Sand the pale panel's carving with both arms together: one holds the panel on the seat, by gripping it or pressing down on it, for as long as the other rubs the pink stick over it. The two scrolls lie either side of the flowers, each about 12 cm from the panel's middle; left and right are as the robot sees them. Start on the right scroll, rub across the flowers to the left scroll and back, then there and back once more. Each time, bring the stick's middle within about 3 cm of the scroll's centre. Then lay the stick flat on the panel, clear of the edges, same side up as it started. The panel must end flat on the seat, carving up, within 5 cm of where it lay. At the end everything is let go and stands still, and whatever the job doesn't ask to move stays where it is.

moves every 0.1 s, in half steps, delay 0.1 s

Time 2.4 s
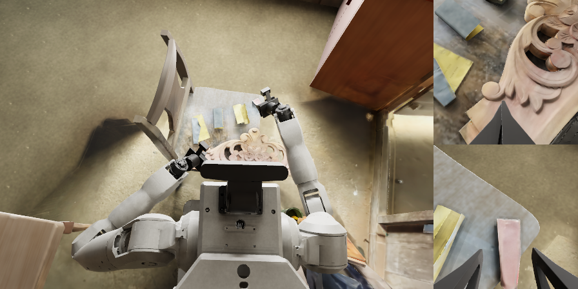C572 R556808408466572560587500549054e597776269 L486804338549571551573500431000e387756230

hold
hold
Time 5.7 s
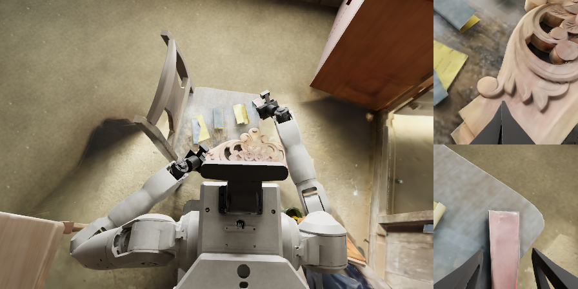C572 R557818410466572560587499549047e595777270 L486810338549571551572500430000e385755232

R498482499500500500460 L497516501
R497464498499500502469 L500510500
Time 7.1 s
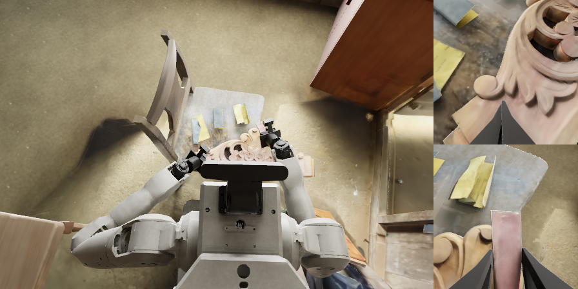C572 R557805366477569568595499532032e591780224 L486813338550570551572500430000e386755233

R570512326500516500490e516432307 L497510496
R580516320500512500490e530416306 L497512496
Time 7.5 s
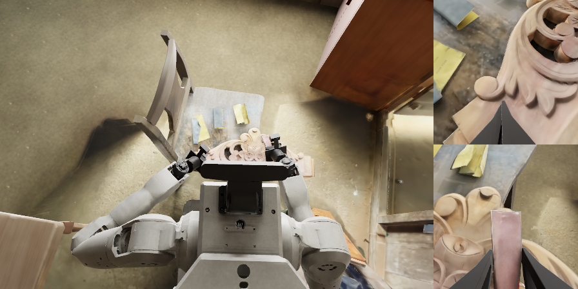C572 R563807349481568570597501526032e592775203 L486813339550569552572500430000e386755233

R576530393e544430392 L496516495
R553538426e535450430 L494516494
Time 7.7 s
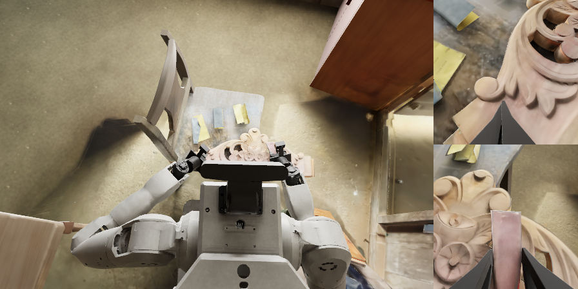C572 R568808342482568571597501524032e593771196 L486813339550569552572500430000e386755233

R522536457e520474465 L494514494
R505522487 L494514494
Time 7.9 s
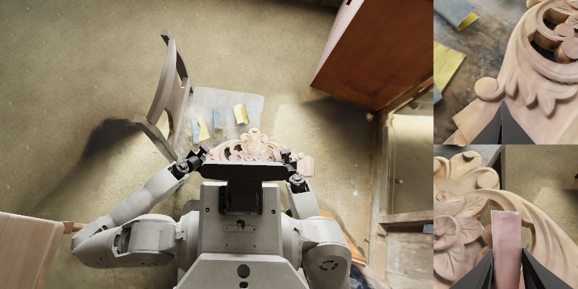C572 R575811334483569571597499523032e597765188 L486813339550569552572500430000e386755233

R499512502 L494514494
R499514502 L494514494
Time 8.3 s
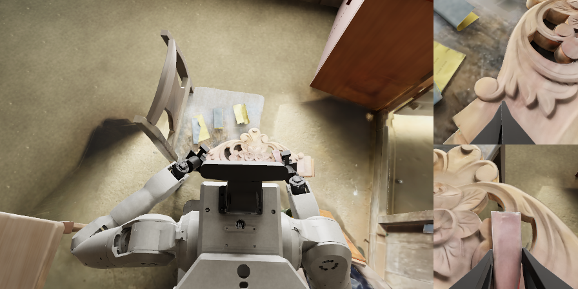C572 R575813333483568571597499523032e598765187 L486813339550569552572500430000e386755233

R501510498 L495514493
R501510498 L494514494
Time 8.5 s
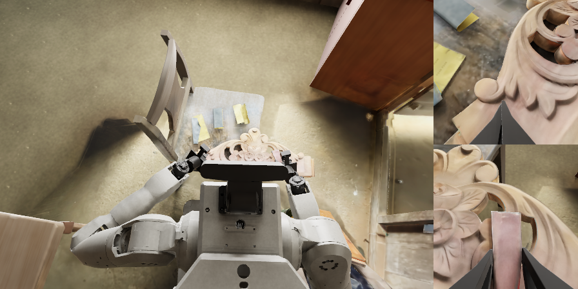C572 R575813333483568571597499523032e598765187 L487813339550569552572501430000e385755233

R501510498 L493512496
R501510498 L494512494
R501510498 L496512495
R501510498 L496512495
R501508498 L494512494
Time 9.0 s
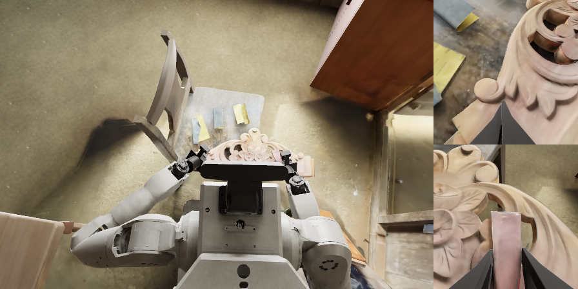C572 R575813334483568572597499524032e598765187 L487813339550569552572500430000e385755234

R501508498 L494512494
R501508498 L494512494
R501508498 L494512494
R501508498 L494512494
R501508498 L496512495
R501508498 L496512495
R495504497 L494512494
R489498496 L494514494
R475496495 L494512494
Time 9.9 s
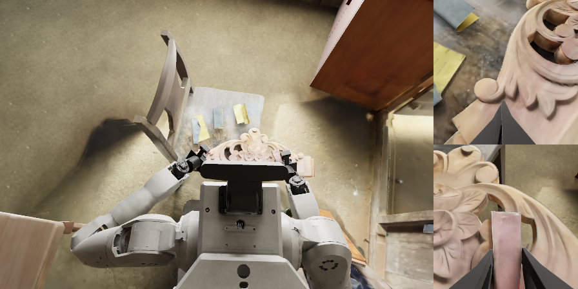C572 R575813334484568572597499523032e598765187 L487813339550569552572500430000e385755234

R465494497501498503490 L494512494
R443494500 L494512494
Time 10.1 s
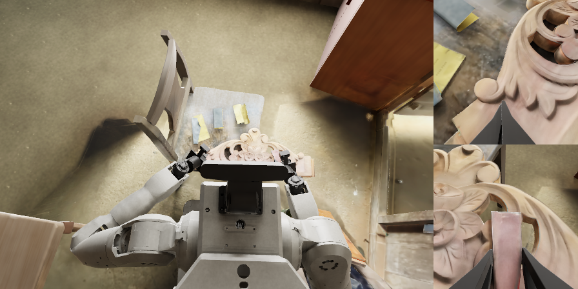C572 R573813333484568571597498524032e597765188 L487813339550569552572500430000e385755234

R429494504503498502490 L494512494
R414496507503496504490 L494512494
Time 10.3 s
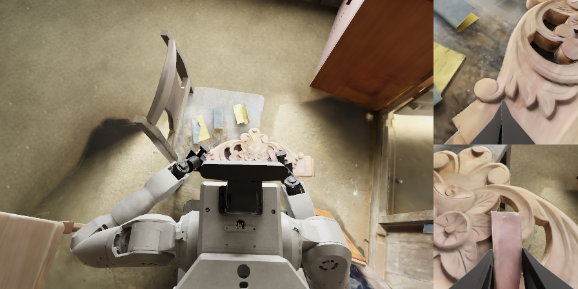C572 R568813333483567572597498524032e595766188 L487813339550569552572500430000e385755234

R418496507503494504490 L494512494
R426496509502494501490e483514518 L496512495
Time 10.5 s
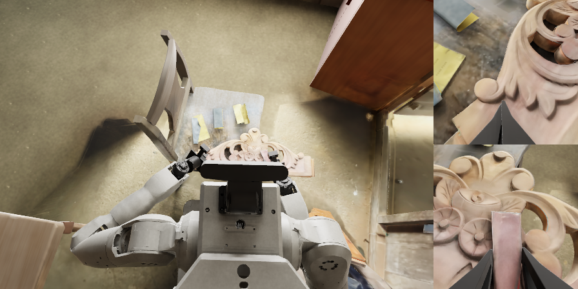C572 R559813334481567572597499526032e592767189 L487813339550569552572500430000e385755234

R425496506502494501490 L496512495
R423496507502490501490 L494512494
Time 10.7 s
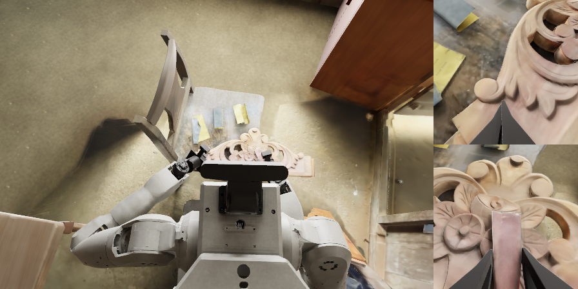C572 R552813334479566572596499528032e590769190 L487813339550569552572500430000e385755234

R424496508502490501490 L494512494
R426496509503488502490 L493512496
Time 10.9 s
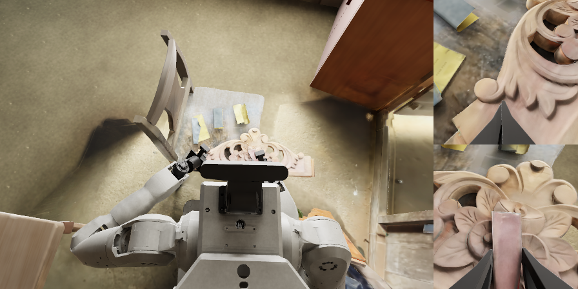C572 R544813334477566571595499532031e589770192 L487813339550569552572500430000e385755234

R426494509503488502490 L494512494
R426496509502486501490 L494512494
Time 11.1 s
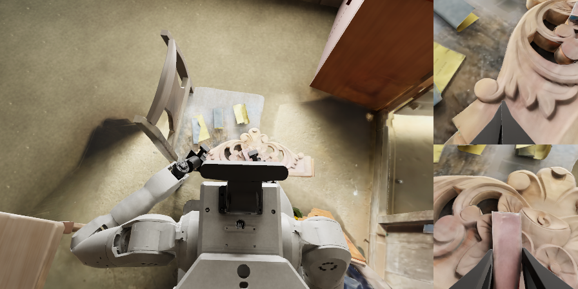C572 R536813335473565571593499536032e588772194 L487813339550569552572500430000e385755234

R424494508502486501490 L494512494
R424494508502484501490 L496512495
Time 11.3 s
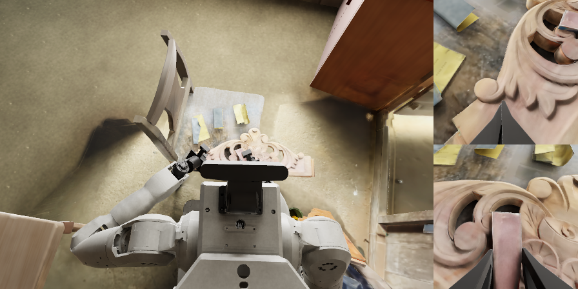C572 R529813335470565570591499540032e587773197 L487813339550569552572500430000e385755234

R424496508502484501490 L496514495
R440496510503486502490 L494512494
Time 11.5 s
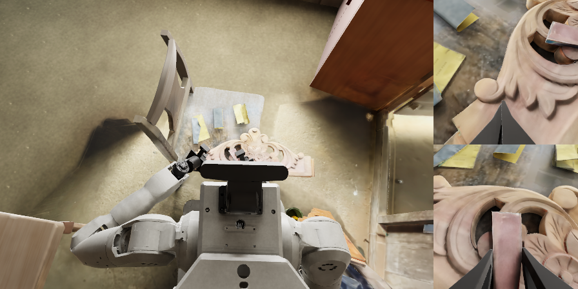C572 R521813335465565568589500546032e586775200 L487813339550569552572500430000e385755234

R453498510503488502490 L494512494
R496500507502498501490 L494512494
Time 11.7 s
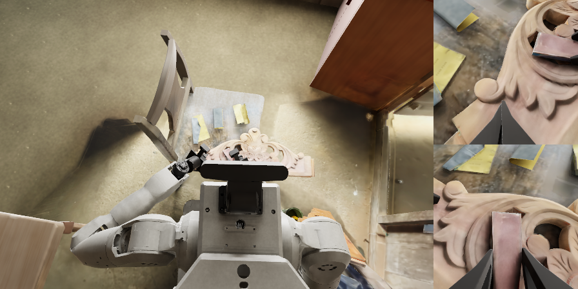C572 R516813336462564567587500549032e585776203 L487813339550569552572500430000e385755234

R528504504500506500490 L494512494
R557500497500514500490 L494512494
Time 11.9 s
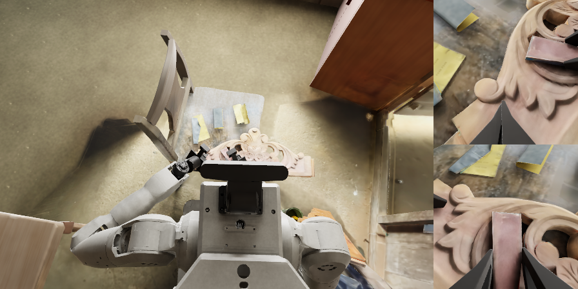C572 R513813337460563566586500551031e585776204 L487813339550569552572500430000e385755234

R579496494501520498490 L494512494
R585498490500520500490 L494512494
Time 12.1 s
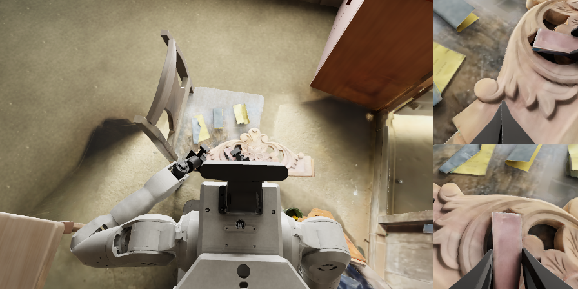C572 R519813337464563569589500546031e586775202 L487813339550569552572500430000e385755234

R579500487500518500490 L496512495
R579500489500516500490 L496512495
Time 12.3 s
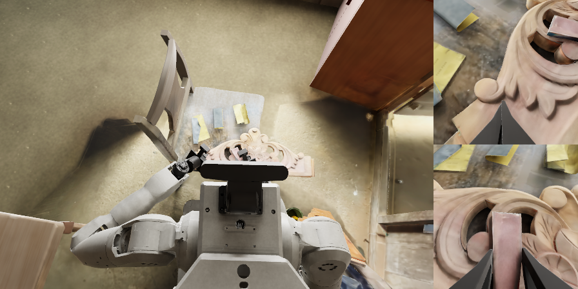C572 R527813336468563571591500541031e586773198 L487813339550569552572500430000e385755234

R578498491500514500490 L494512494
R580498492500512500490 L493512496
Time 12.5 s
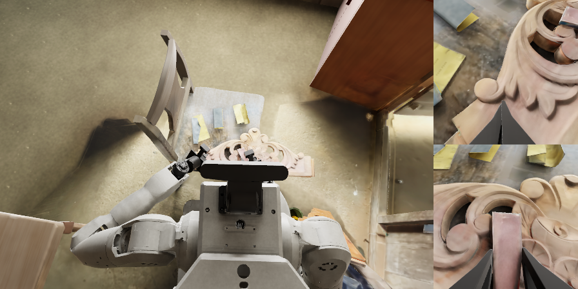C572 R534813336472563573593501536031e587772195 L487813339550569552572500430000e385755234

R583498491501512498490 L494512494
R584500489501510498490 L494512494
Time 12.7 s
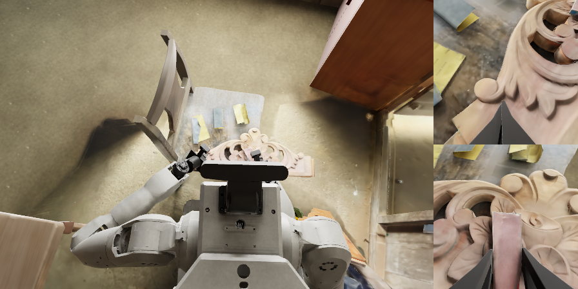C572 R542812336475562574595501532031e588770192 L487813339550569552572500430000e385755234

R582500489500510500490 L494512494
R581498490500508500490 L494512494
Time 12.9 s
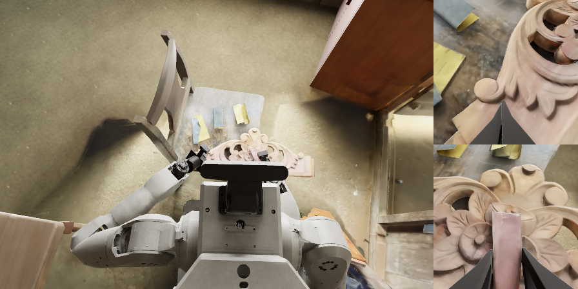C572 R550813335477562575596501528031e590769190 L487813339550569552572500430000e385755234

R581498490499506497490 L496512495
R583500491 L496512495
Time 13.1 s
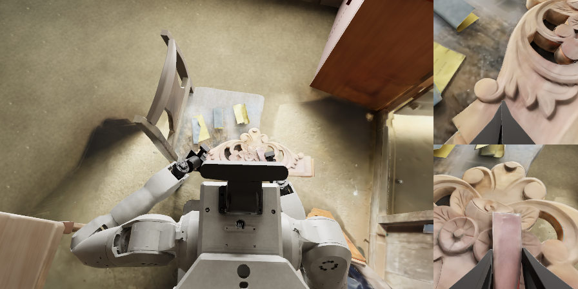C572 R558813335479562576597501526031e592767188 L487813339550569552572500430000e385755234

R580500492501502498490 L494512494
R567502491 L494512494
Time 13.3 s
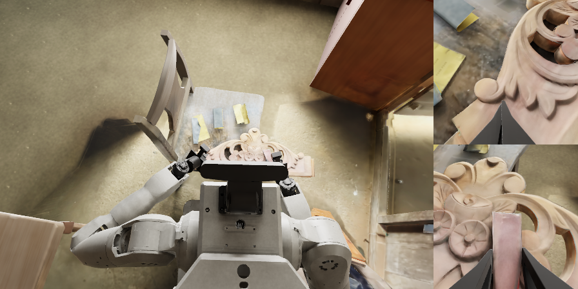C572 R566813334480562576597501525031e596765187 L487813339550569552572500430000e385755234

R552502493 L494512494
R526498494 L494512494
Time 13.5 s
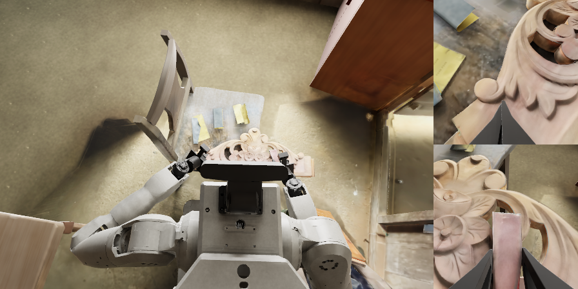C572 R572813334481562576597500524031e598764186 L487813339550569552572500430000e385755234

R511498497 L494512494
L494512494
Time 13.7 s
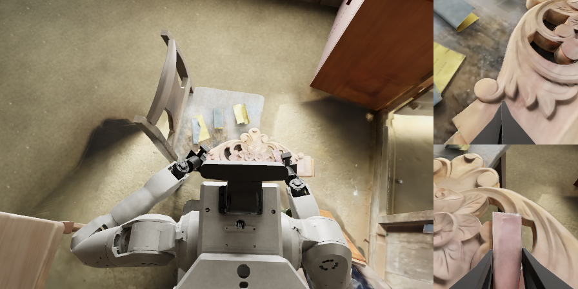C572 R575813334482562576597500524031e600763186 L487813339550569552572500430000e385755234

L496512495
L496512495
L494512494
L494512494
L494512494
L496512495
L494512494
L494512494
L494512494
L494512494
R482498499502500501490 L494512494
R465494501503500502490 L494512494
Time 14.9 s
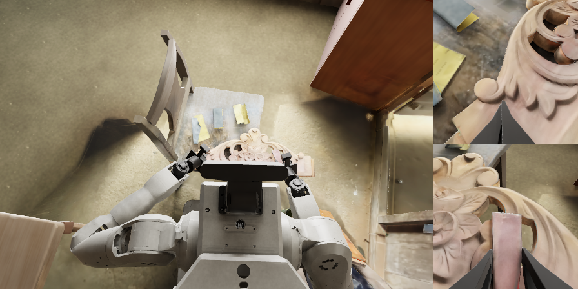C572 R575813334482562576597499524031e600763186 L487813339550569552572500430000e385755234

R441496504 L496512495
R424496505503498502490 L496512495
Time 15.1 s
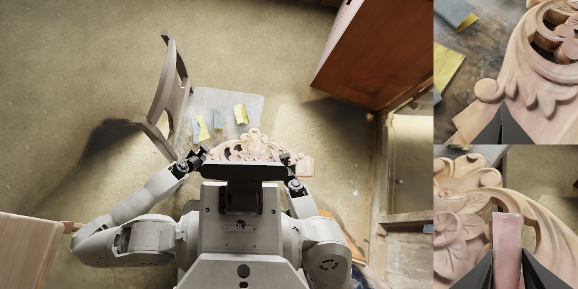C572 R574813334482562577597498524031e600763186 L487813339550569552572500430000e385755234

R411496508503496504490 L494512494
R417494513503496502490 L494512494
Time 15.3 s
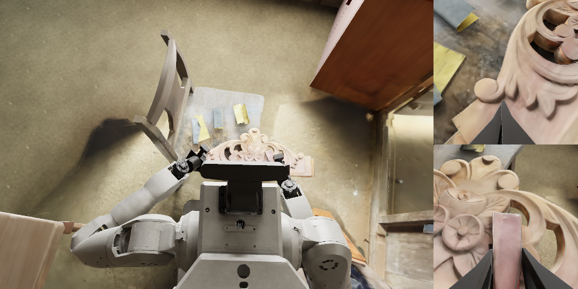C572 R564813333481561577597499525031e596764186 L487813339550569552572500430000e385755234

R423494514503494502490 L494512494
R421496513503492502490 L494512494
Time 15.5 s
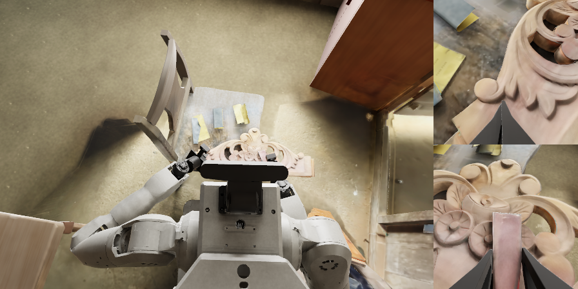C572 R558813333479561577596499526031e594766186 L487813339550569552572500430000e385755234

R424496513504492500490 L494512494
R423494514504492500490 L496512495
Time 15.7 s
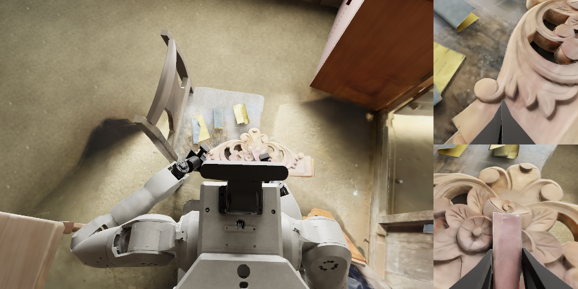C572 R548813334476560576595499530031e591767188 L487813339550569552572500430000e385755234

R421494513503490502490 L496512495
R421494513503488502490 L494512494
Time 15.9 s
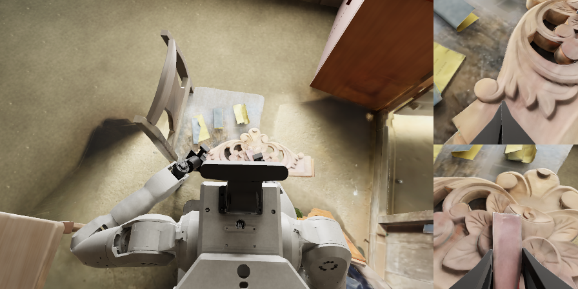C572 R540813334474559576594499533031e589769190 L487813339550569552572500430000e385755234

R423494514503486502490 L494512494
R422494516503484502490 L494512494
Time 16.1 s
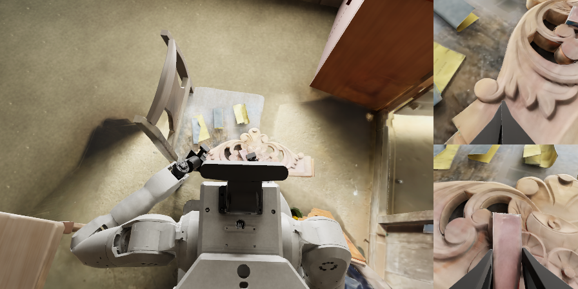C572 R535813334471559575593500536031e588770192 L487813339550569552572500430000e385755234

R421496515503482502490 L494512494
R422494516504482500490 L494512494
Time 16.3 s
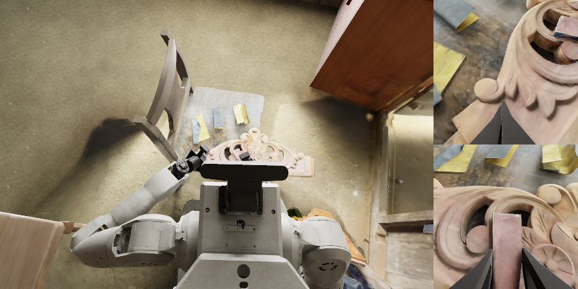C572 R527813335467559574591500541031e587772195 L487813339550569552572500430000e385755234

R438496513504486500490 L496512495
R449496513503488502490 L496512495
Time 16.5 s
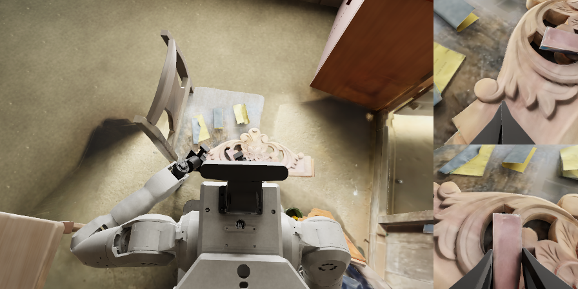C572 R518813335461558572588500548031e587774199 L487813339550569552572500430000e385755234

R491500509502498501490 L494512494
R523502508502506501490 L493512496
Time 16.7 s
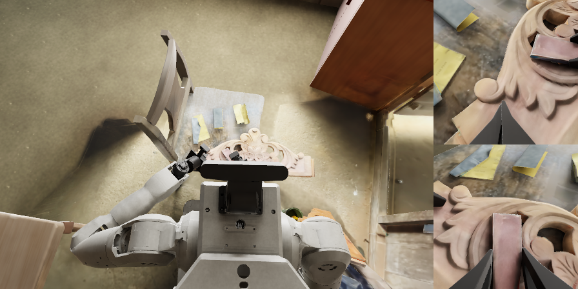C572 R514813336458557571586500551031e586775201 L487813339550569552572500430000e385755234

R554500502502514501490 L494512494
R574498498501518498490 L494512494
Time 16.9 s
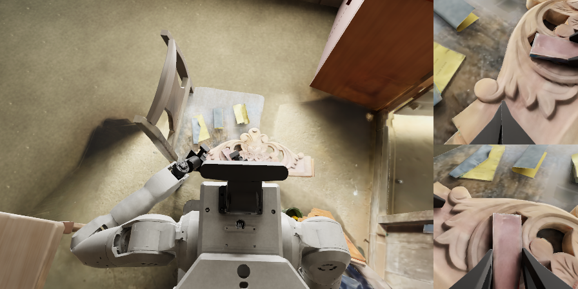C572 R516813336459557572587500549031e587774200 L487813339550569552572500430000e385755234

R579498494500518500490 L494512494
R576500492500518500490 L496512495
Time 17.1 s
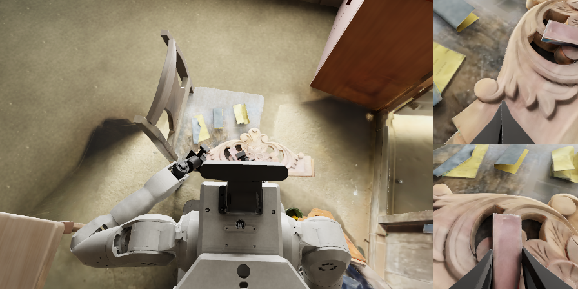C572 R524813336464557574590500543031e587773197 L487813339550569552572500430000e385755234

R575500494502516501490 L496512495
R575500494502514501490 L494512494
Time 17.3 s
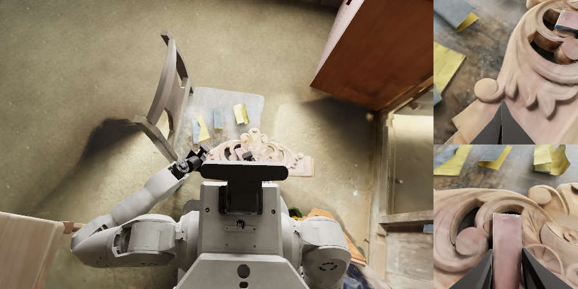C572 R531813336469556576593500538031e587771194 L487813339550569552572500430000e385755234

R576500495500512500490 L494512494
R579500494501512498490 L494512494
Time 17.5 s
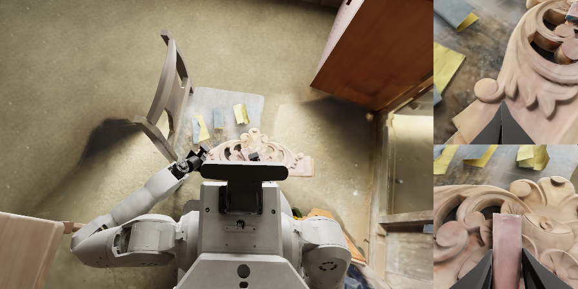C572 R539813335472556578594501533031e588770191 L487813339550569552572500430000e385755234

R579500494501510498490e511482476 L494512494
R577500493500508500490 L494512494
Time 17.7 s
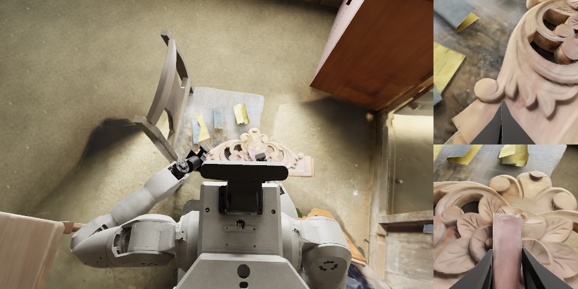C572 R545813335475556579595500530031e590768189 L487813339550569552572500430000e385755234

R575500494502506501490 L494512494
R576500495502506501490 L496512495
